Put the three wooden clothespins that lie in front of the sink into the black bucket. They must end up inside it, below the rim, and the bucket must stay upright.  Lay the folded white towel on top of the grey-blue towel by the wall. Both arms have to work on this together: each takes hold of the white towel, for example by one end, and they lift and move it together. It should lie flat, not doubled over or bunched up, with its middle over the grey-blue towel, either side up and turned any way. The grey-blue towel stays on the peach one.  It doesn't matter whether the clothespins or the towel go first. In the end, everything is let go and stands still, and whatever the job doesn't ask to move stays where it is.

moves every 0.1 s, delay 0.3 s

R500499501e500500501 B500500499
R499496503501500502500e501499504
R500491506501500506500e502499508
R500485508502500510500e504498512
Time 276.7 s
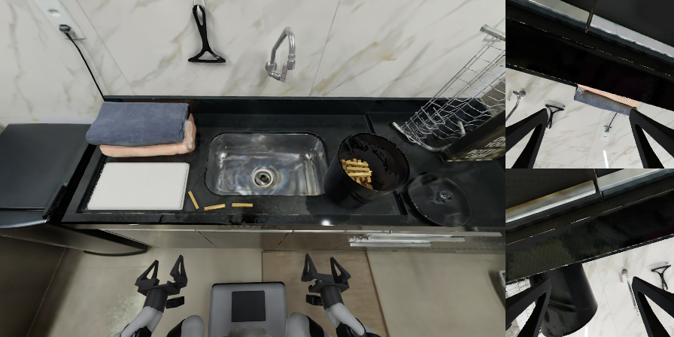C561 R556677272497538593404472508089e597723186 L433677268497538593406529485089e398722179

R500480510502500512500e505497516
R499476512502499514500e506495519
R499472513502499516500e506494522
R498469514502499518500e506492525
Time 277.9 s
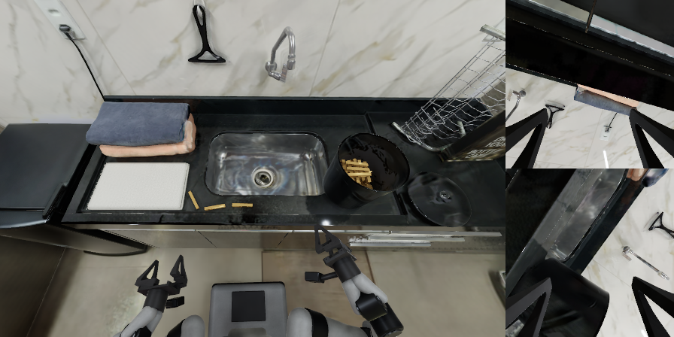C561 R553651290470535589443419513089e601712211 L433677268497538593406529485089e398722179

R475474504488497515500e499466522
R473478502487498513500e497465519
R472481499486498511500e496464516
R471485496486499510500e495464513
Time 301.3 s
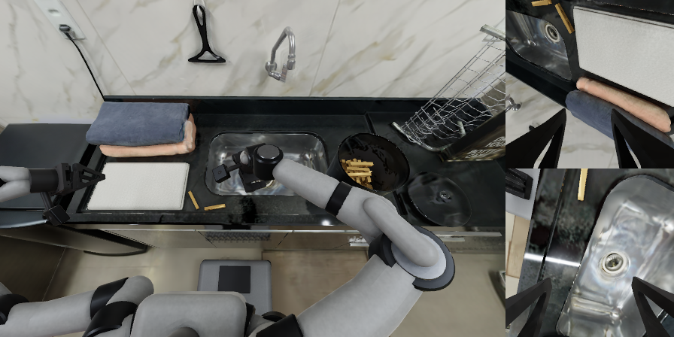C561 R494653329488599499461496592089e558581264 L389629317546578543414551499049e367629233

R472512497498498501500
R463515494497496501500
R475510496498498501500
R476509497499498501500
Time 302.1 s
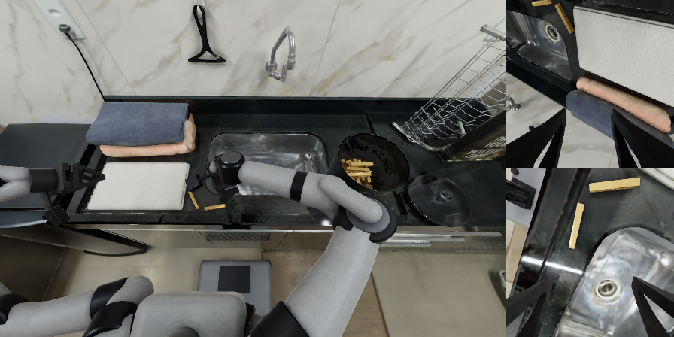C561 R473661326488599496455498589089e548586278 L389629317546578543414551499049e367629233

R472511499498498501500
R466513496498497501500
R474508496
R480506499500498501500e486512510
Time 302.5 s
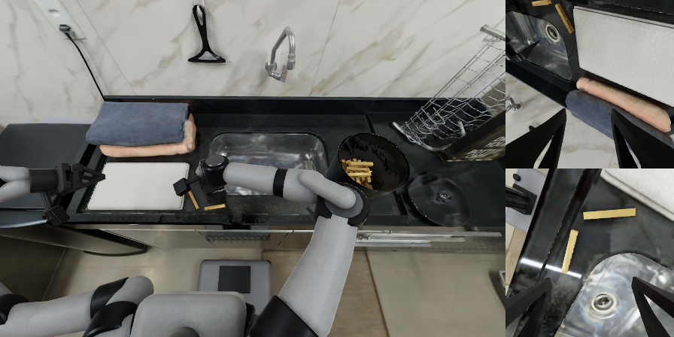C561 R462666324487599493451499587089e542590284 L389629317546578543414551499049e367629233

R482506501e488512509
R483507500
R484505498499498500500
R488503500
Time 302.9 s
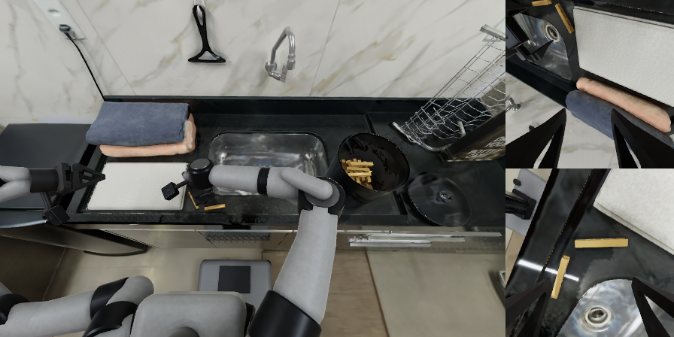C561 R451671323486599492448500586089e534596290 L389629317546578543414551499049e367629233

R491503501
R492503499
R493503500
R493503501499499500500
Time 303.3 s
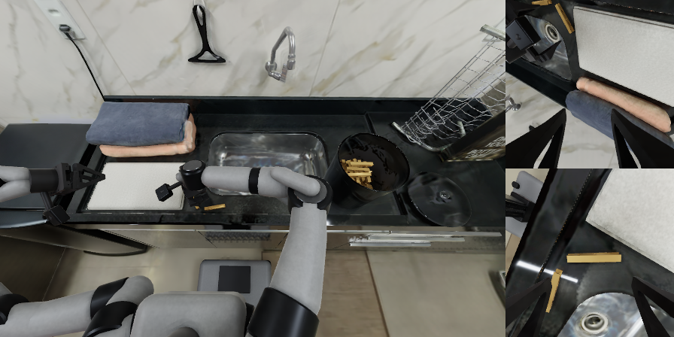C561 R445673322485598491447500585089e530598292 L389629317546578543414551499049e367629233

R493503501
R496502500
R497500499
hold
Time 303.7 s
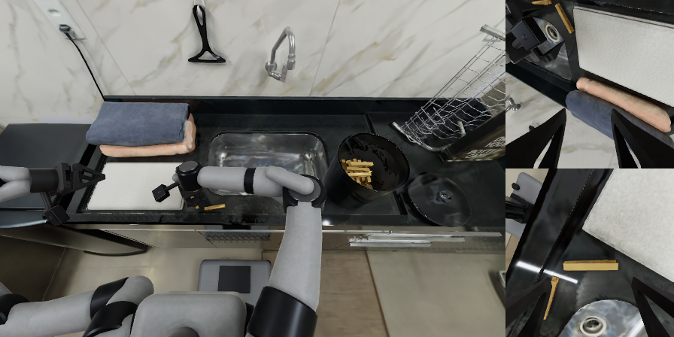C561 R443674322485598490447500585089e527600293 L389629317546578543414551499049e367629233

hold
hold
hold
hold
hold
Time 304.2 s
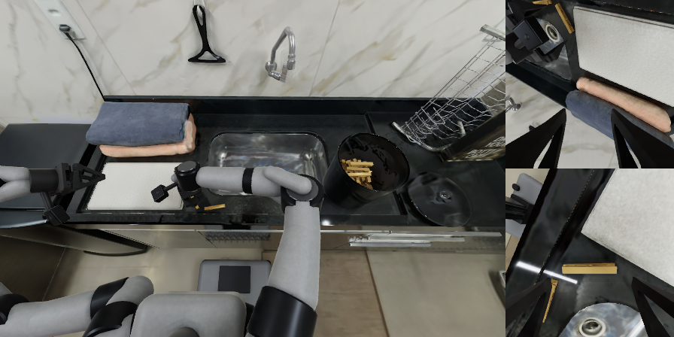C561 R442674322485598490446500584089e527600294 L389629317546578543414551499049e367629233

hold
R502507500
R503514500500501500500
R504516500
R503513500500502500500
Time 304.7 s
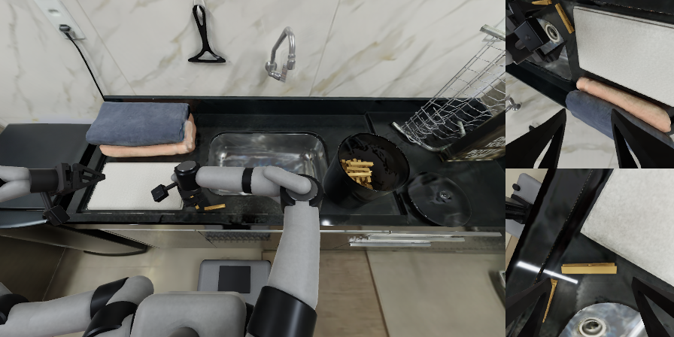C561 R442675322485598490446501584089e526600294 L389629317546578543414551499049e367629233

R501509502
R501508501
R501508500
R501507501
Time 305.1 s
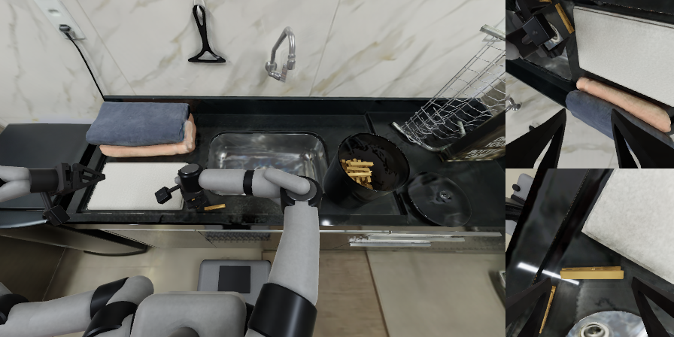C561 R443680322485598489447501585089e527603294 L389629317546578543414551499049e367629233

R500508501
R500508501
R500505500
hold
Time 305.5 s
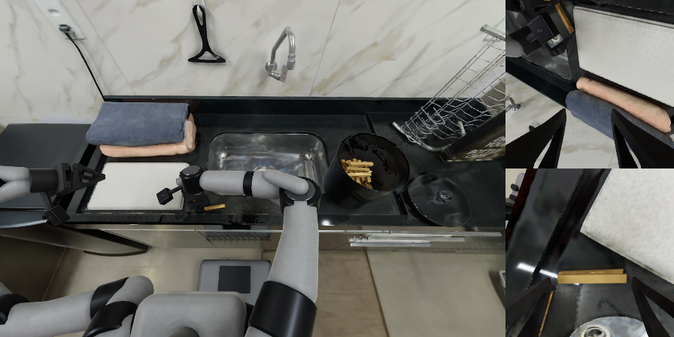C561 R443682322485598489448502585089e527605294 L389629317546578543414551499049e367629233

hold
hold
R501501501501500500480
R501500500500500500480
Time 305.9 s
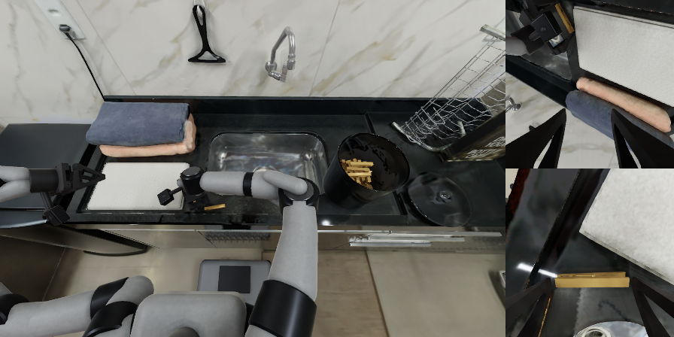C561 R443684322485598489448502585089e526606295 L389629317546578543414551499049e367629233

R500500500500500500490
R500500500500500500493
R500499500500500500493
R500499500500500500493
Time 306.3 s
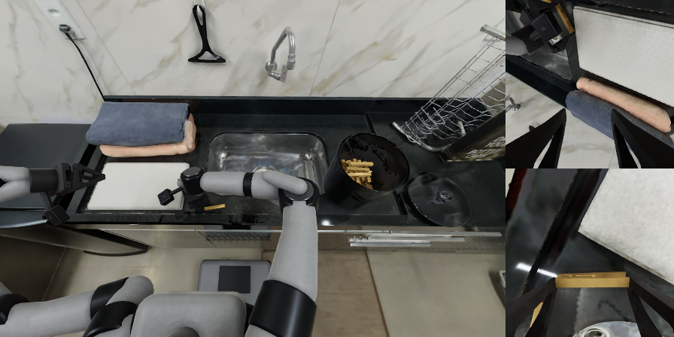C561 R443684322485598490448501585077e526606295 L389629317546578543414551499049e367629233

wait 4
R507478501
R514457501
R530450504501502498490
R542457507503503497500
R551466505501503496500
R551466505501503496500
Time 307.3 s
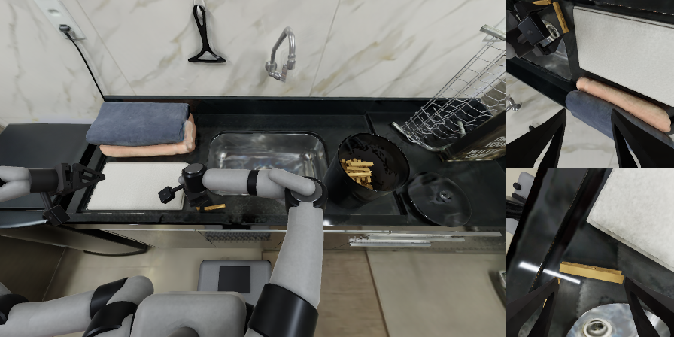C561 R446679322486598489448502585073e529602293 L389629317546578543414551499049e367629233

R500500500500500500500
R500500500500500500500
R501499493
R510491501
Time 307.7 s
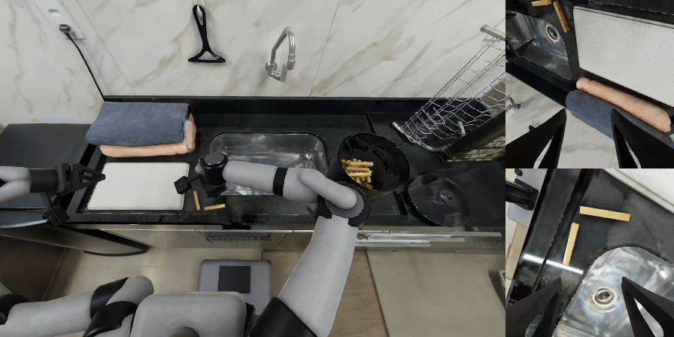C561 R464664326490599494452501588066e542590284 L390629317546578543414551499049e367629233

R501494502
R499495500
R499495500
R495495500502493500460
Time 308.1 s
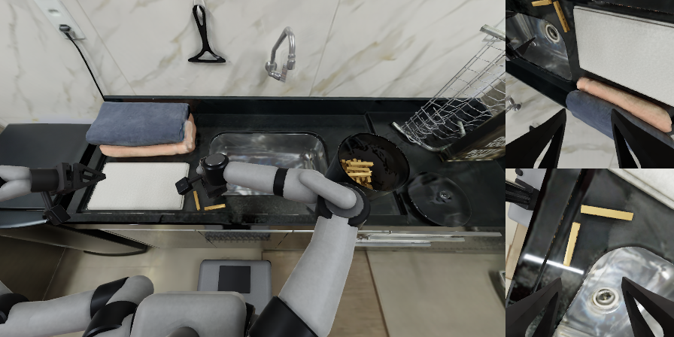C561 R465666325490599493452502587066e542590284 L390629317546578543414551499049e367629233

R492497499504485499460
R492499499505482498475
R493502498504483498495
R494503498503483497500
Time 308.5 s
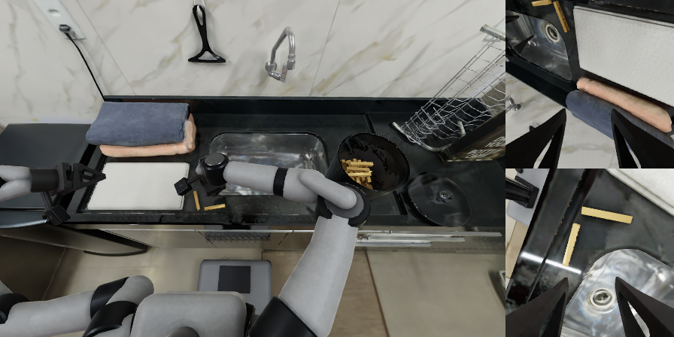C561 R463665325490599494446500584041e542590284 L390629317546578543414551499049e367629233

R495502499504483497500
R494502499504483498500
R494502498504483498500
R494503499504483497500
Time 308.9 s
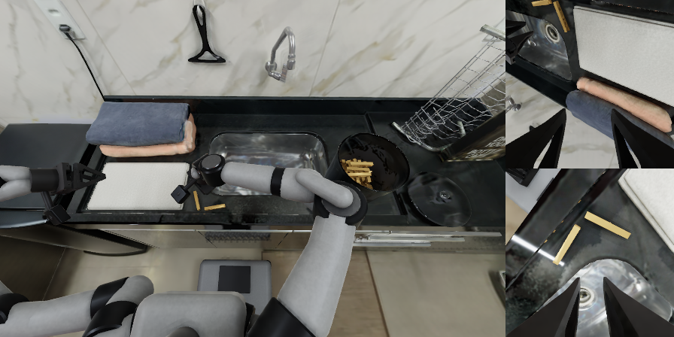C561 R460665325493600498426496567025e540589284 L390629317546578543414551499049e367629233

R494503498504483497500
R494502499504483498500
R494502499504483498500
R493502500504483498500
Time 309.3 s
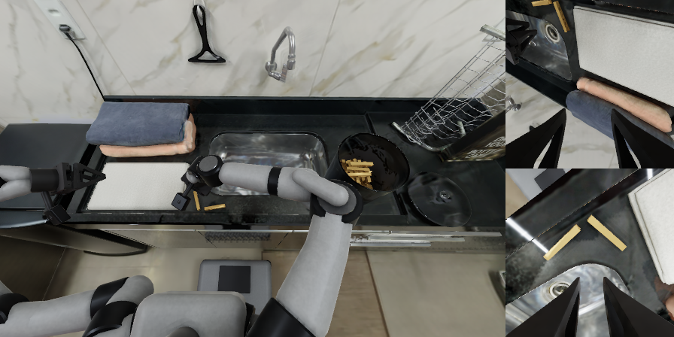C561 R456665324495600503412494547025e539589285 L390629317546578543414551499049e367629233

R493503499504483498500
R493503499504483498500
R493503499504483498500e496506505
R492502498504483498500e496507505
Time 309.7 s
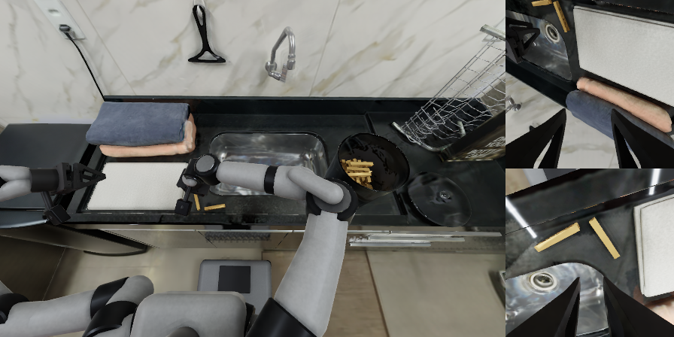C561 R453666324497600508403495523025e537590286 L390629317546578543414551499049e367629233

R491502498504483499500
R494500500503490500500
R494500501502491500500
R493501501503487499500
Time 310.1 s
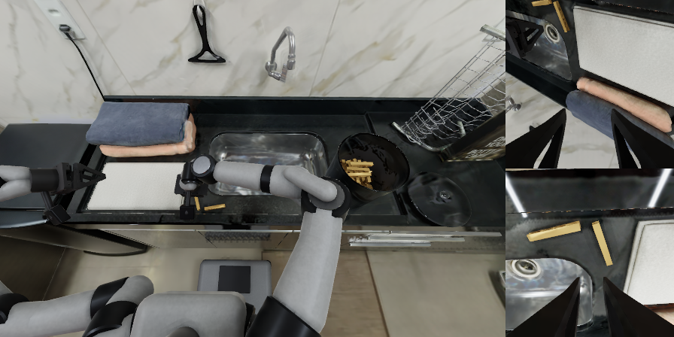C561 R451667323497599513400498497025e535591288 L390629317546578543414551499049e367629233

R493500500502490500500
R492500498502490500500
R492500500504486500500
R493500499503489500500
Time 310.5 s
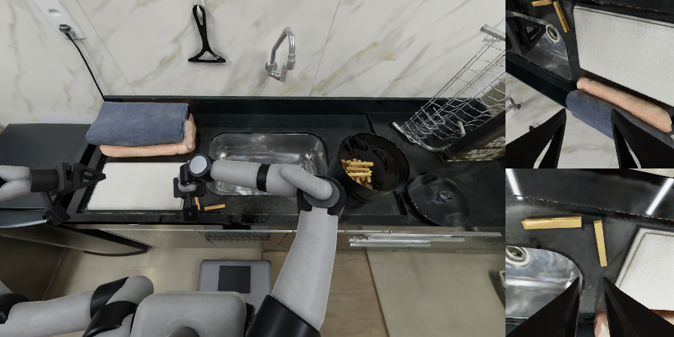C561 R449668323497599517401500483025e533592289 L390629317546578543414551499049e367629233

R496500500500496500500
R498499502
hold
hold
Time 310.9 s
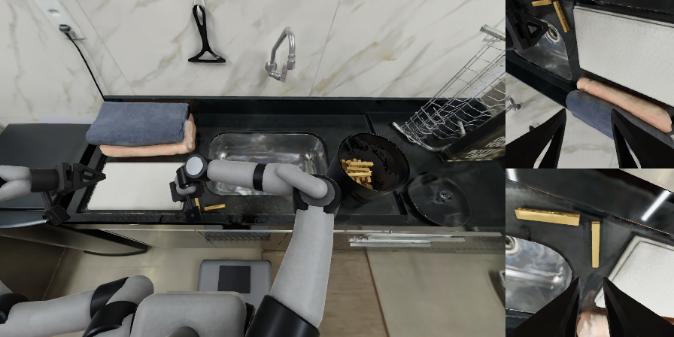C561 R446668322495598519405501468025e532593290 L390629317546578543414551499049e367629233

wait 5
R500502499
R499505499
R499506499
R498506499
R499508500
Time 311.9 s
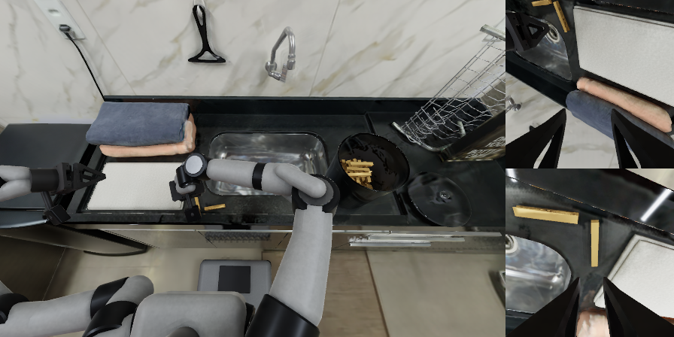C561 R446668323494598519406501467025e531593290 L390629317546578543414551499049e367629233

R500508499
R500508499
R500508500
R500508499
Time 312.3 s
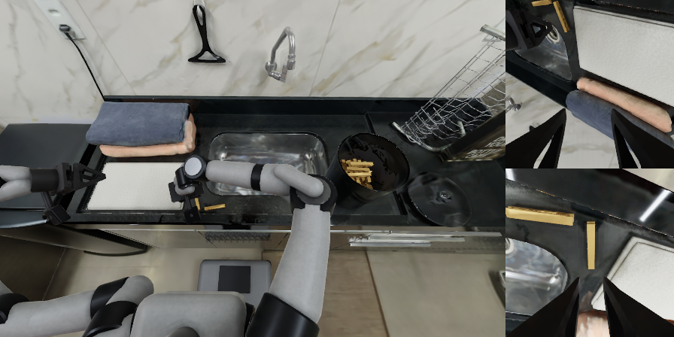C561 R445670322494598519406500467025e530594291 L390629317546578543414551499049e367629233

R500508499
R500508500
R501508500
R501508500
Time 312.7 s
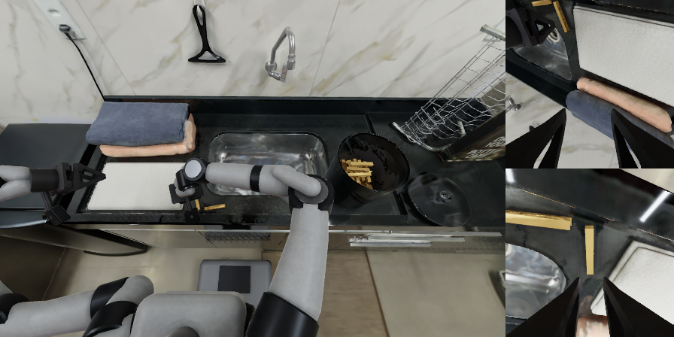C561 R444672322494598519406500467025e530596291 L390629317546578543414551499049e367629233

R500508499
R501508499
R501508499
R501509500
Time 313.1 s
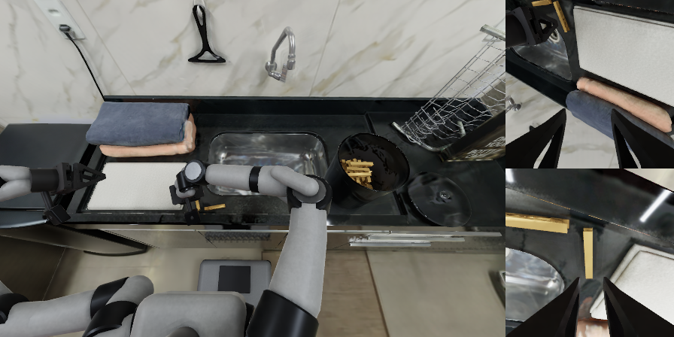C561 R444674322494598519406500467025e529597292 L390629317546578543414551499049e367629233

R501508500
R502508500
R502508501
R502508500
